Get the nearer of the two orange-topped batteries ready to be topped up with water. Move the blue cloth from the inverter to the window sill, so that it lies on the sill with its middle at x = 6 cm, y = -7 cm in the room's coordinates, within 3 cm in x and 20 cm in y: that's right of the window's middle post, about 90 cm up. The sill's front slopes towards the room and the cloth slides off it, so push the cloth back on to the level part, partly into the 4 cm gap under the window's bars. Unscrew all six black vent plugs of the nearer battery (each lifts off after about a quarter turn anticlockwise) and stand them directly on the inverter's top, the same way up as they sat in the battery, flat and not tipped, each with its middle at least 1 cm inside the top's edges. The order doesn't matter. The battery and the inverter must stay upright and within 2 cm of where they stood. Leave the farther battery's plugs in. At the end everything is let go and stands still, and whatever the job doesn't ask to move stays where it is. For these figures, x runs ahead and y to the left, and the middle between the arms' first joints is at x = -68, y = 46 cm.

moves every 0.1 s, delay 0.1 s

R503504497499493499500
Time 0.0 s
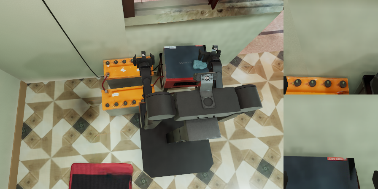C573 R615771420490536593599503510099e642782305 L502771409491535593599497511099e504783291

R506508493499485498500
R517511492499484495500
R521518491497485495500
R517520491496485496500
R518518492496485495500
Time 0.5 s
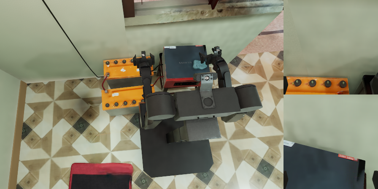C573 R615773416461537585591501541099e658776305 L502771409491535593599497511099e504783291

R519518492497485495500
R518519492497485496500
R518520492495485496500
R517520492495485496500
R516518493497484496500
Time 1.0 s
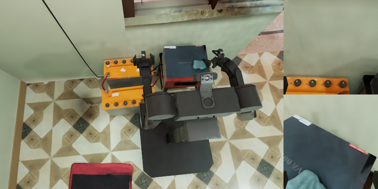C573 R620779410440543567574498567099e676766307 L502771409491535593599497511099e504783291

R514517494497484497500
R515514497497484496500
R515514497497484496500
R515514496497485497500
R516515495496485497500
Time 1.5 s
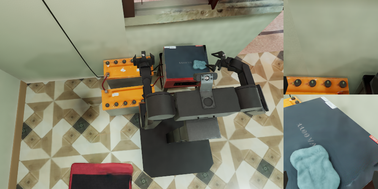C573 R623785405423547543547497588099e686756315 L502771409491535593599497511099e504783291

R512511499497492497500
R512509502498494497500
R508508496499490498500
R511508499498491498500
R510504502499496498500
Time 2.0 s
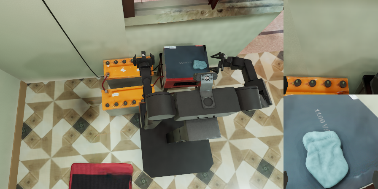C573 R626790402418551525529499596099e689751323 L502771409491535593599497511099e504783291

R509505501499497498500
R507505497498494499500
R509505499498493498500e506486516
R510505501499493498500e508483517
R510504499499495498500
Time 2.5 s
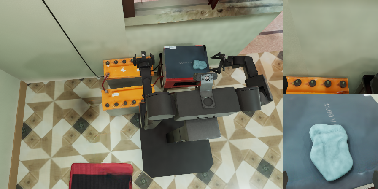C573 R628792401416552515517499599099e690749327 L502771409491535593599497511099e504783291

R506502502
R503501500
R503501500
R503500501
R503501500
R502500501
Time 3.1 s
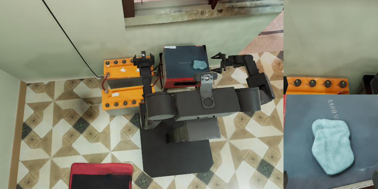C573 R629793401416553514516500599099e691746329 L502771409491535593599497511099e504783291

R502499501
R502499501
hold
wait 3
R489502502
R479505504500499500500
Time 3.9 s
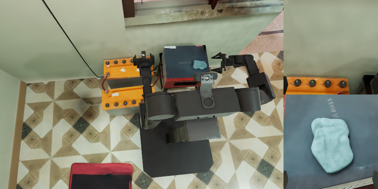C573 R630793401417554514517500599099e690747331 L502771409491535593599497511099e504783291

R468506504500497501500
R458507505500497502500e486510516
R456508504500497503500e485509516
R463508501500496501500
R471504501
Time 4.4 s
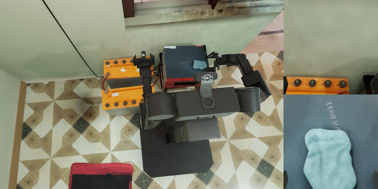C573 R617797404417555512514500599099e686749335 L502771409491535593599497511099e504783291

R476507500
R480510501
R479510501
R482507500
R488507500e495502506
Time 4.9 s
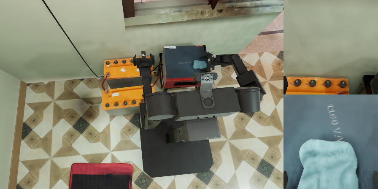C573 R610800405417555511513500599099e682752338 L502771409491535593599497511099e504783291

R490507500e496501506
R493506499
R495506500
R494507500
R493508500
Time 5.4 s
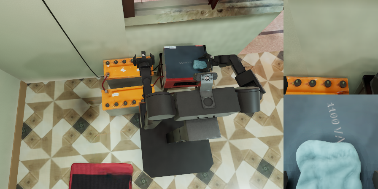C573 R610803405417555511513500599099e681752339 L502771409491535593599497511099e504783291

R491508499
R490507499
R490507498
R491507498
R491507498
R491507498
R491507498
R491507498
R491507498
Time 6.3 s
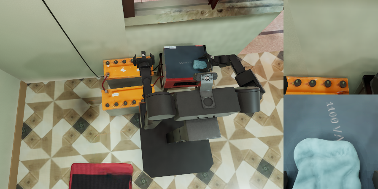C573 R609803406416553512513499599099e681752339 L502771409491535593599497511099e504783291

R492507497
R493506497
R493506497
R493506497
R493506497
R493506497
R493506496
R493506496
R493506497
R493505497
R493506497
R493502495499499500495
R494498494499499500495
R494498495500499501495
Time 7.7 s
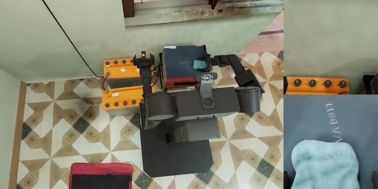C573 R609803406417554511513500599095e681752340 L502771409491535593599497511099e504783291

R495498497501499501495
R495498496500499501495
R495498496500499501495
R495498496500499501495
R495498497501499501495
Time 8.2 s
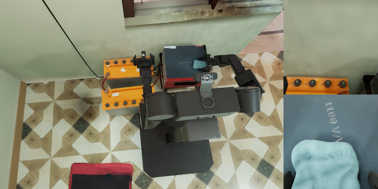C573 R609803406417554511513500599086e681752340 L502771409491535593599497511099e504783291

R495498497501499501495
R496499497500499501495
R497499498500499501495
R498499499500500500495
R499500500500500500495
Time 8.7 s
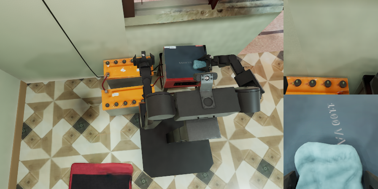C573 R608803405417555511512500599077e681753339 L502771409491535593599497511099e504783291

R498499500500500501495
R500500501500500500495
R501500500500500500495
R501500501500500500495
R501500501500500500495
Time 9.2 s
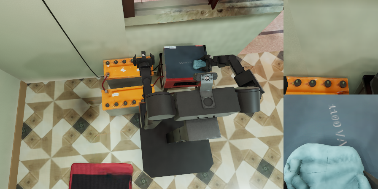C573 R608803405416553510512500599072e681753339 L502771409491535593599497511099e504783291

R501500501500500500508
R502490502500504500500
R502479502500508500500
R507465506502511500500
R515456512503514499500
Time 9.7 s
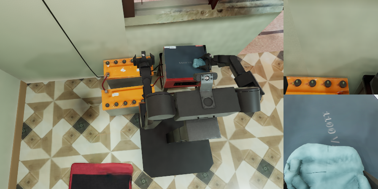C573 R606797406417553518523502597072e682753336 L502771409491535593599497511099e504783291

R526452525504516499500
R528455531503517500500
R529460535503518500500
R529459535503517499500
R530458535503517499500
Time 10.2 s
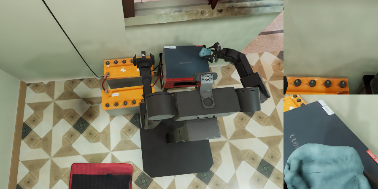C573 R619779421428553544554502584072e687750333 L502771409491535593599497511099e504783291

R530454538504518500500
R530452539504518500500
R529453538504517500500
R529452538504518500500
R528453538504518500500
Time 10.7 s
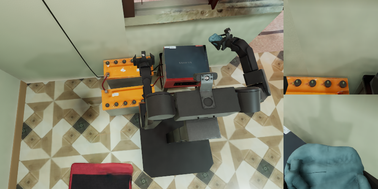C573 R634761440448553567579500561072e687747337 L502771409491535593599497511099e504783291

R524453537504517501500
R522455537504517502500
R523457538503518502500
R527461538502519501500
R527462538502518502500
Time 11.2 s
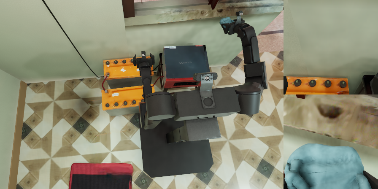C573 R647741458473550582595498532072e683744348 L502771409491535593599497511099e504783291

R526464537501517502500
R521472531501514501500
R515479524500511501500e487490523
R507494513499506501500
R500500507
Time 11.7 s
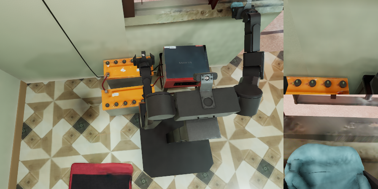C573 R655728471492548587599498511072e678739359 L502771409491535593599497511099e504783291

R503500502
R505500501
R505499501
R504499501
R503499501
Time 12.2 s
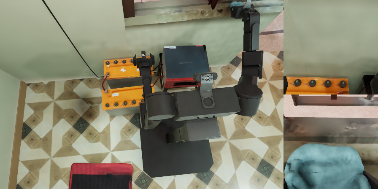C573 R656728471492549587599499510072e676739361 L502771409491535593599497511099e504783291

R502498501
R502497500
R501497500
R501498500
hold
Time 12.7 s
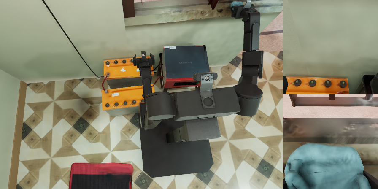C573 R656728471492549587600500510072e676738361 L502771409491535593599497511099e504783291

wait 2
R499501510
R499503520
R497507529
R490514532
R489517531498499500500
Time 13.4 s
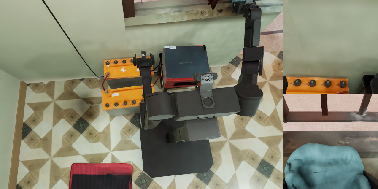C573 R657726481492546588600500509072e674734366 L502771409491535593599497511099e504783291

R493516530
R495515524
R494513519
R492512516
R492511515
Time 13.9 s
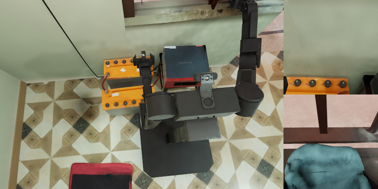C573 R656729492492546589600500509072e668728374 L502771409491535593599497511099e504783291

R493509510
R493509508
R493509509
R491509510
R491507507
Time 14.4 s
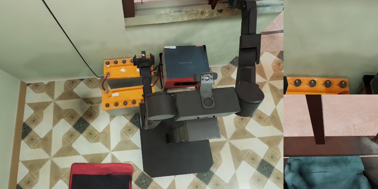C573 R656730497492546588600500509072e666724378 L502771409491535593599497511099e504783291

R492507506
R493507507
R492507508
R491507507
R491507504
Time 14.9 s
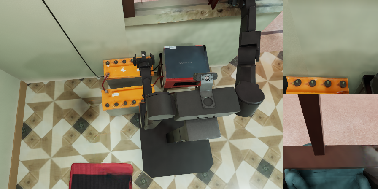C573 R656730500492546588600501509072e664721380 L502771409491535593599497511099e504783291

R493507501
R492507501
R492506501
R492507500
R493506500
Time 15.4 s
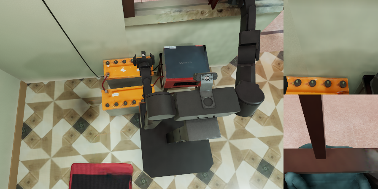C573 R655731500492546588600500509072e663720381 L502771409491535593599497511099e504783291

R495505500
R497503500
R498503500
R499502500
hold
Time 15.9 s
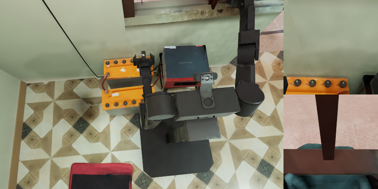C573 R654731500492547588600500510072e663720381 L502771409491535593599497511099e502783291

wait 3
R501501500500500500528 L494505493496506503460
R501500500500500500528 L488510487492512505460
R501498499500500500518 L474512481491512509474
R501496499 L472513480491512510494
R501494496 L478515480490514509500
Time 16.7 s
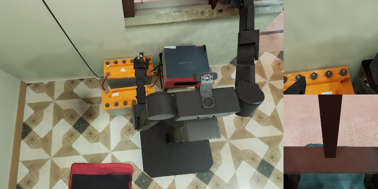C573 R654732500492548588600500510098e663721381 L498775403506545589599504491056e488778287

R502494492 L477515481490514509500
R504493487 L474517481489513509500
R507493484 L475519480489513508500
R512491481 L476518480489513508500
R513490478 L475519480488513509500
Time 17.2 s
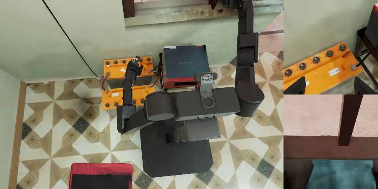C573 R652732495491549587599500511099e665726377 L491781394523561576592513462056e467766282

R512488474503501500500 L475518481489513509500
R512486470503501500500 L476518481489513508500
R511485468503500499500 L478520480488514508500
R511482467504500499500 L477520481488514508500
R510482470504500500500 L477518483489513508500
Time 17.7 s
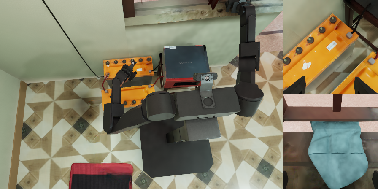C573 R654731482491550586599500510099e671734369 L482790384531577556575516436056e452751283

R509483473504500499500 L477515486490513508500
R509485478503501499500 L478513487490513507500
R508486481503501500500 L477514487490513507500
R508488488 L477515486490513508500
R508491493 L476516486490513509500
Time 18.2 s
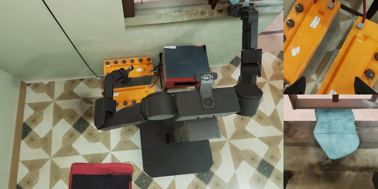C573 R654729474491548587599500510099e675738363 L474797375533589532553511416056e443741288

R508492496 L477516487490513508500
R509492496 L476515488491513508500
R507494497 L477515488491513507500
R503497498 L477515488491513507500
L477517488496514506500
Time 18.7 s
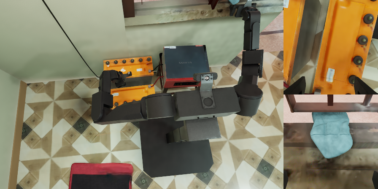C573 R656727473492547588600500509099e676738362 L464806367525596508526501403056e440735296

L481518488501515503500e491481507
L486517487502516501500e486469509
L478518477499521507500
L479516484500519505500
L483518484500519505500
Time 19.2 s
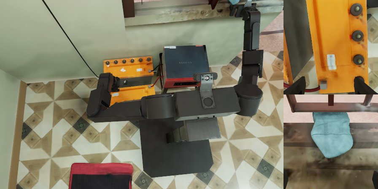C573 R656727473492547588600500510099e676738361 L454817360521598503494505400056e437728300

L484520484500518504500
L479521482500518505500
L477521484500517505500
L476522484500517505500
L476522485500516505500
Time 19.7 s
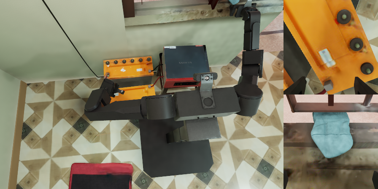C573 R656727473492547588600500510099e676738361 L447829354516599500459507409056e436725304

L476522484500516505500
L477523485501517505500
L479525484500516505500
L480527482499516505500
L485529483499516503500
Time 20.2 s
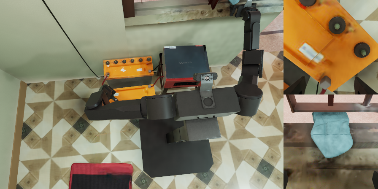C573 R656727473492547588600500509099e676738361 L436839348506600501431505428056e437727305

L493520487498509501500
L491517486498507503500
L489517489500510503500
L492519486499509502500
L495515488499506502500
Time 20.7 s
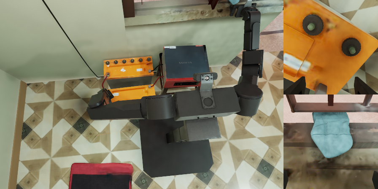C573 R656727473492547588600500509099e676738361 L431847344503600501418503443056e439731307

L496513489499505501500
L496512491499506501500
L497512491498504502500
L498510492499504501500
L499510494500505500500
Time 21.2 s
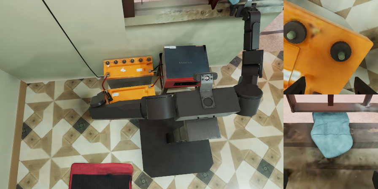C573 R656727473492547588600500509099e676738361 L429850342502600501413502450056e440733308

L497510492499504501500
L498510492499504501500
L500507494
L501505495
L503504496
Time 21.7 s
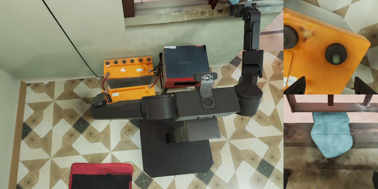C573 R656727473492547588600500509099e676738361 L427852341501600501411501454056e441735309

L503504497
L503504497
L503504497
L502502497
L500501498
hold
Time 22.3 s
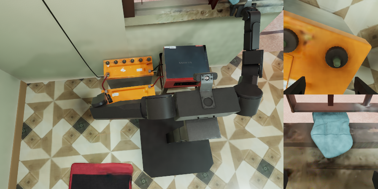C573 R656727473492547588600500509099e676738361 L428853340501600500411501455056e442736309

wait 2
L498508497
L497515495
L496517492
L496511493
L494507495
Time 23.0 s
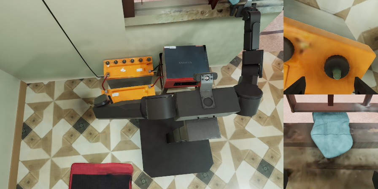C573 R656727473492547588600500509099e676738361 L428859338502600501411502455056e444740310

L494507498
L497508499
L499508502
L498506503
L496506502
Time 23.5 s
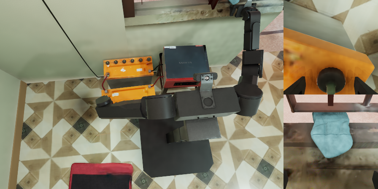C573 R656727473492547588600500509099e676738361 L427863336501600499411501455056e447744311

L497504504
L497501505
L498498508
L498497508
L498497508
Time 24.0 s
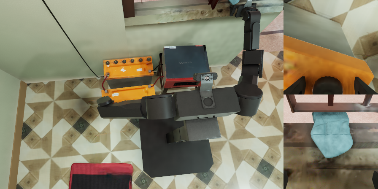C573 R656727473492547588600500509099e676738361 L427865335501600499411500455056e449746312

L498497508
L498497508
L498497508
L498497508
L498497508
L498497508
L498498505
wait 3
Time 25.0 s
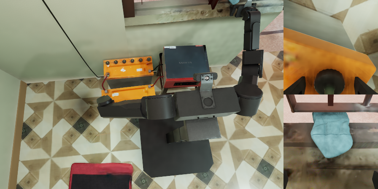C573 R656727473492547588600500509099e676738361 L426864337501600500411501455056e448746313

hold
L500500501500499501475
L500500502500499501475
L502500503500500499486
hold
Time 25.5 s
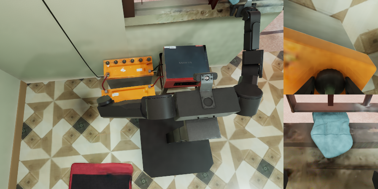C573 R656727473492547588600500509099e676738361 L427864338500600500411500455035e449746313

L499500502500492501500
L499499502500484501500
L500499501501481500507
L500499501501481500500
L500499501501481500500
